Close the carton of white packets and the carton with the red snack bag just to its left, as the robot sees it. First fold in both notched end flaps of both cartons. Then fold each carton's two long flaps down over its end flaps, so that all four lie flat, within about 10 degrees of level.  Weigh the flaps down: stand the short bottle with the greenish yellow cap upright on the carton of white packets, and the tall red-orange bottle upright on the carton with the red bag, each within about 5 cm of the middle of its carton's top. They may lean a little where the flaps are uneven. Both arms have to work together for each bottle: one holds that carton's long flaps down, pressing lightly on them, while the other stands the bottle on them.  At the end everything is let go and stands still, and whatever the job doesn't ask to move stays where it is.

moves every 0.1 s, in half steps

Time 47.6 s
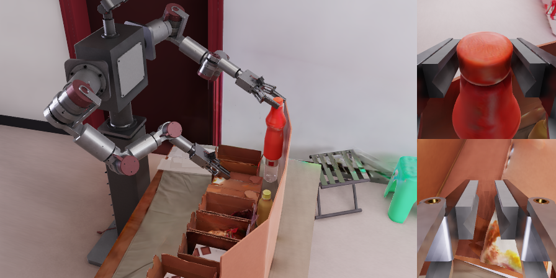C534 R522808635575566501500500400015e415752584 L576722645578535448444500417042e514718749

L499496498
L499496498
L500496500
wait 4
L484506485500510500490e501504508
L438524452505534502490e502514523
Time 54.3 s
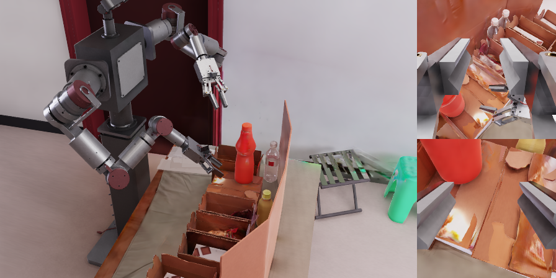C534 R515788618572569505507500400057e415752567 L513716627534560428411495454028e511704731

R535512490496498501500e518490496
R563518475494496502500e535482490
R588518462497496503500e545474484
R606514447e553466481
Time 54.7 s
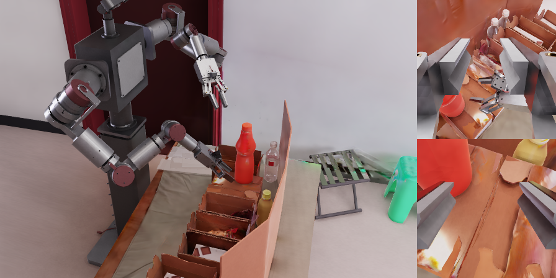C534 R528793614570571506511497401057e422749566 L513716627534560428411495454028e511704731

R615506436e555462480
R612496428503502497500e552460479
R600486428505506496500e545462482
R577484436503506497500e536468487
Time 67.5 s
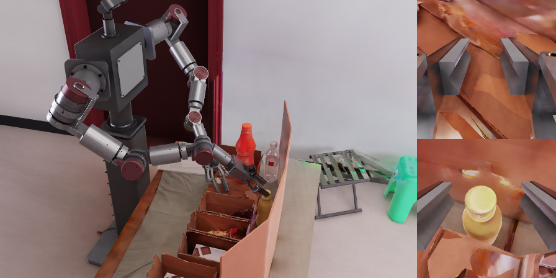C534 R560793595573568505507500400059e434740572 L516808606535560428412496453028e489731730

R487492507
R496498501e497502510
hold
hold
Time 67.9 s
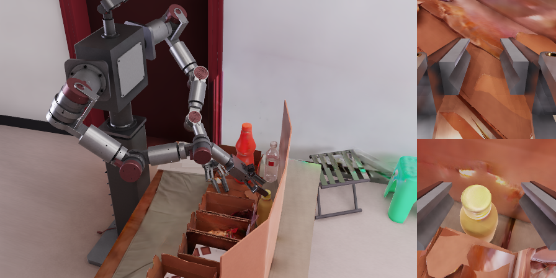C534 R559792594573568504506499400059e433740573 L516808606535560428412496453028e489731730

hold
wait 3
R501508504
R504516505
R506516504
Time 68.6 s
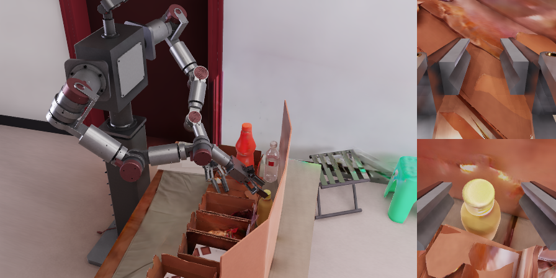C534 R559794594573569504506500400059e433741573 L516808606535560428412496453028e489731730

R506512504
R504510505
R504510505
R504510505
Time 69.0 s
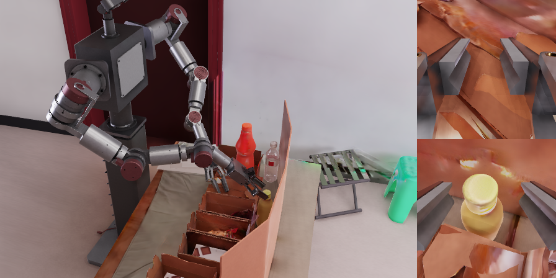C534 R560798595573569504506500400059e433740574 L516808606535560428412496453028e489731730

R505508502
R505508502
R503506503
R501504504
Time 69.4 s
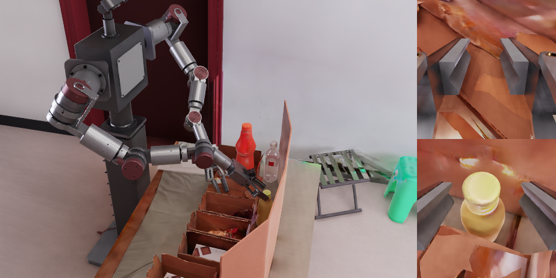C534 R560799596573569504506500400059e434740575 L516808606535560428412496453028e489731730

R503504503
R503506501
R503504501
R503504501
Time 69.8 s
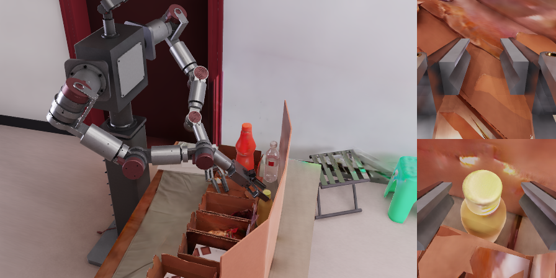C534 R561800596573569504506500400059e434739575 L516808606535560428412496453028e489731730

R503504503
R501504504
R501502502
R503502501
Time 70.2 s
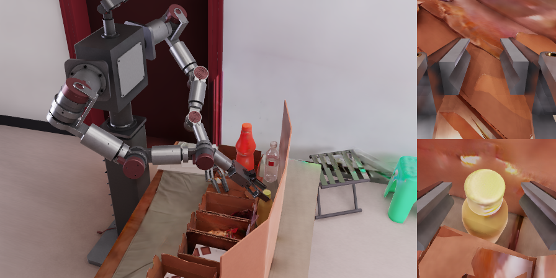C534 R561801596573569504506500400059e434739576 L516808606535560428412496453028e489731730

R503504501
R503504501
R501504502
R501504502
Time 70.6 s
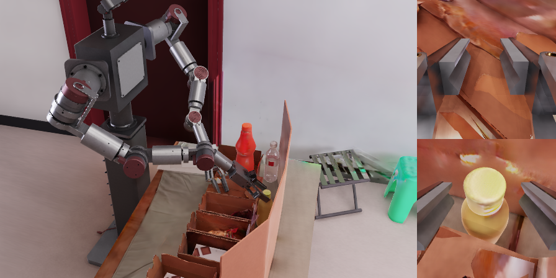C534 R561802596573569504506500400059e435739576 L516808606535560428412496453028e489731730

R503504503e502496512
Re502496512
hold
hold
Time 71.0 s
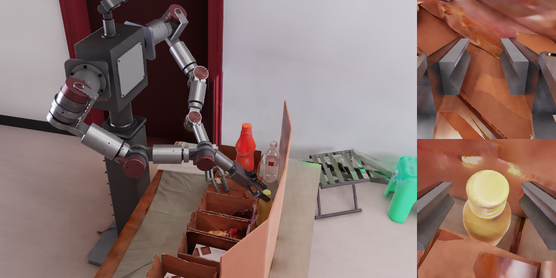C534 R562802597573568504506500400059e435738577 L516808606535560428412496453028e489731730

hold
hold
R500500500500498500460
R500500500501498502460
R499500498501500502460
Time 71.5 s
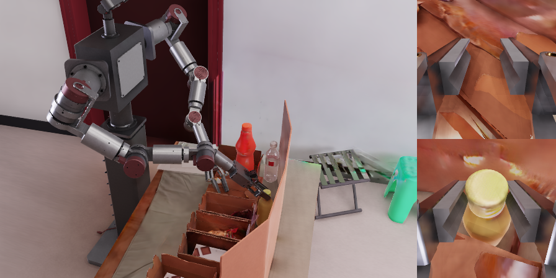C534 R562802597573569505507500400034e435738577 L516808606535560428412496453028e489731730

R500498500500500500466
R500500500500500500466
R500500500500500500466
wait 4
R506488498
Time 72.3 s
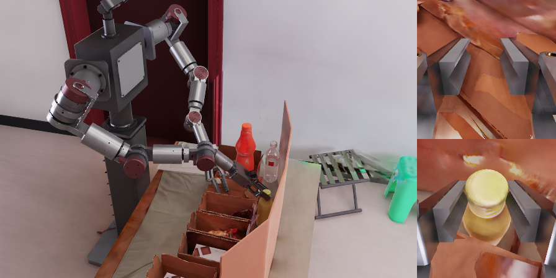C534 R562802597573569505507500400034e435738577 L516808606535560428412496453028e489731730

R511476496
R516442486
R519412476
R513398476
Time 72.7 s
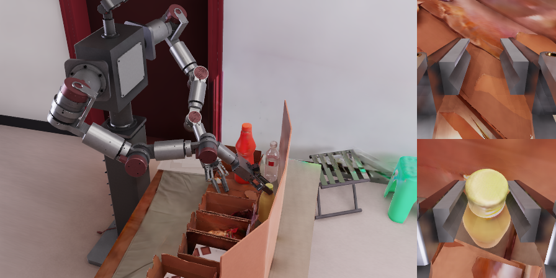C534 R564790595571570506508500400034e438735576 L516808606535560428412496453028e489731730

R504396482
R500396487
R500396489
R502394495
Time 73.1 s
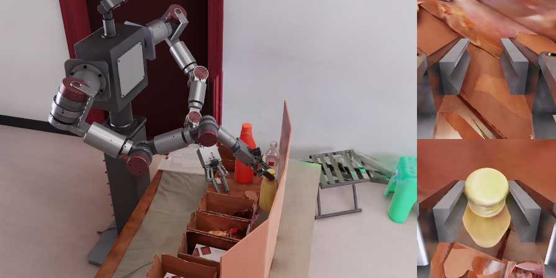C534 R563770593571570506508500400034e441731574 L516808606535560428412496453028e489731730

R504394499e528462513
R504434501e516476515
R503478503
R499498504
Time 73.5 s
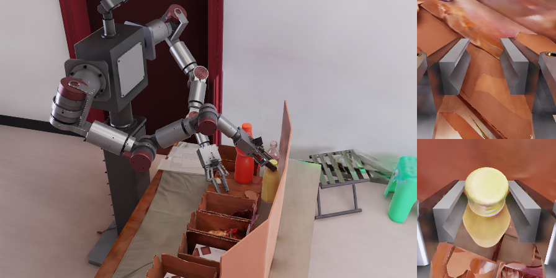C534 R564759591572569505507499400034e444727575 L516808606535560428412496453028e489731730

hold
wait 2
R496502499e497504499
R479508506e485520501
R453516512e472538504
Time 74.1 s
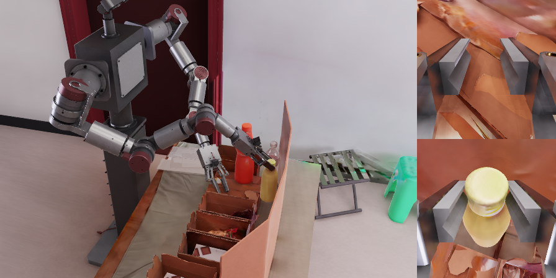C534 R561759592572569505507500400034e442730575 L516808606535560428412496453028e489731730

R432524518498500501490e457550505
R416528521e447558506
R404530524e439560507
R401526525e436556506
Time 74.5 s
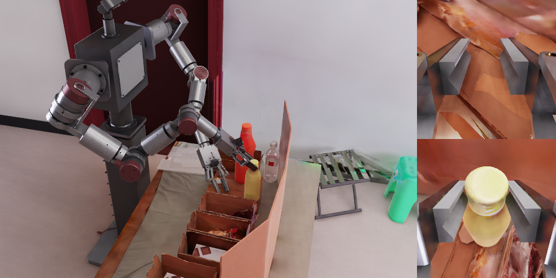C534 R544764597572569504507499400034e432741576 L516808606535560428412496453028e489731730

R409520524e443546506
R426516518e453534504
R453512510e469522503
R480506505e485510501
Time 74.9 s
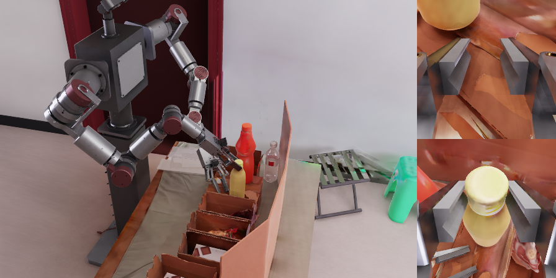C534 R531766600572569504507499400034e424747577 L516808606535560428412496453028e489731730

R494502502
hold
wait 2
R500508500e495502498
R500522500e488508496
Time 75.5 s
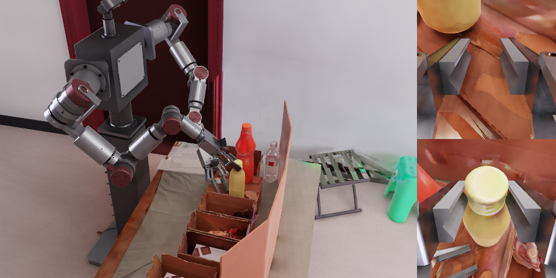C534 R531767601572569504507499400034e423747577 L516808606535560428412496453028e489731730

R499526498e486510497
R499516498e491506499
hold
hold
